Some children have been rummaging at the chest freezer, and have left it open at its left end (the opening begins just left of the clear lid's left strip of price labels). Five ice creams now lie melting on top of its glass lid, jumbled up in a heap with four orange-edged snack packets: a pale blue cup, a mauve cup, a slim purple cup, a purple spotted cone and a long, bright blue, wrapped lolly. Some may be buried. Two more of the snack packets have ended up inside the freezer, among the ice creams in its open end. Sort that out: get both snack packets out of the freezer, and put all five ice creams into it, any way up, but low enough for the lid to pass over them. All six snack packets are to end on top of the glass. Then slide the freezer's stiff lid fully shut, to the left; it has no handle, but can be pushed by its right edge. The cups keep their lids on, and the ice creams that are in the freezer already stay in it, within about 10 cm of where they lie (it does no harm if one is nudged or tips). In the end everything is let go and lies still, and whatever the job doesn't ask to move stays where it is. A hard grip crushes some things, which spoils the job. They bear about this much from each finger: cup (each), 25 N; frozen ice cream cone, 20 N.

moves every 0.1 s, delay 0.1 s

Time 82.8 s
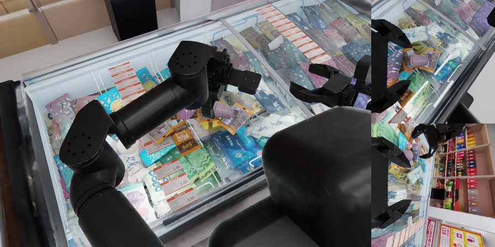C559 R577650381434526571573500568094e628674269 L522673366519598510461517409094e455619295

L504499503
L504499503501502500500
L504500503
L502500502e502494502
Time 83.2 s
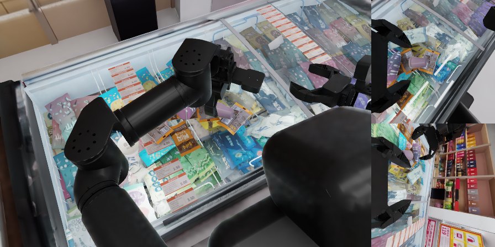C559 R577650381434526571573500568094e628674269 L524672368519598510459517410094e456618296

Le501494502
L498500501
L498501500
hold
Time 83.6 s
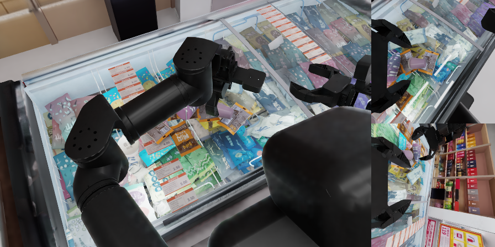C559 R577650381434526571573500568094e628674269 L525672368520598510459517410094e457618296

hold
L500512502500500501494
L502521503500500501494
L503517501499500500488
L503514501499500500488
L503514502500500500488
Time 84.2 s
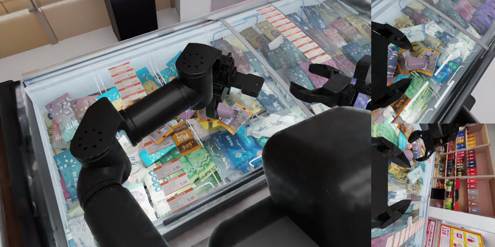C559 R577650381434526571573500568094e628674269 L525679369519598510460517410083e458620296

L504515501500500500488
L503512501500500500488
L503510501500501500489
L502508501500501500493
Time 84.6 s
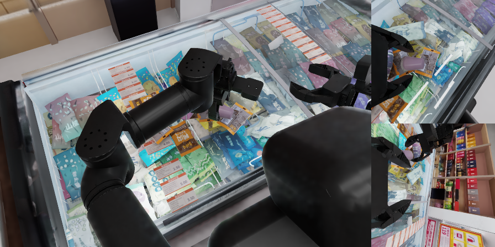C559 R577650381434526571573500568094e628674269 L526684369519598510459517410068e459622297

L502507501
L502506500
L502507500
L502507501
